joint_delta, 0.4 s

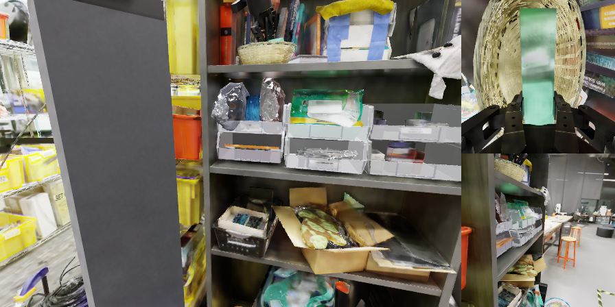R joints -178 -65 126 -185 -88 -94, 582 164 72, 55 6 -83, 83 10 55, 32. Camera -94 -382 -96, 65 72 -26, 74 -67 0

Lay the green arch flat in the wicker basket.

R501500498504498501473
